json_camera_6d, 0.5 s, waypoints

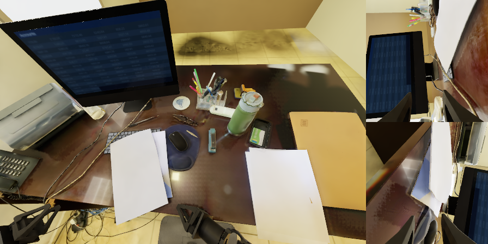R -3 296 442, -75 -19 63, -42 -60 -68, 30. L -436 287 427, 67 -61 42, 1 57 82, 35. Camera 586, -8 -51 -85
{"right": {"position": [-0.003, 0.296, 0.442], "rotation": [-0.509, 0.778, -0.369, -0.421, -0.598, -0.682], "gripper": 0.030}, "left": {"position": [-0.436, 0.287, 0.427], "rotation": [0.745, 0.542, -0.390, 0.010, 0.575, 0.818], "gripper": 0.035}}

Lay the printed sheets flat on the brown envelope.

{"right": {"position": [-0.028, 0.300, 0.444], "rotation": [-0.437, 0.833, -0.339, -0.480, -0.535, -0.695], "gripper": 0.030}, "left": {"position": [-0.436, 0.287, 0.427], "rotation": [0.745, 0.542, -0.389, 0.010, 0.574, 0.819], "gripper": 0.036}}
